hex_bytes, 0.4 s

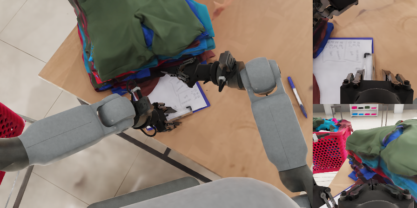R 21 918 463, -84 47 26, 30 1 95, 0. L 68 1024 346, 62 74 25, 38 -2 -92, 45. Camera 1039, 0 93 36, 100 0 0

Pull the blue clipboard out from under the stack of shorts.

800800800800800800FFF7ED9338247BC81D8028D5
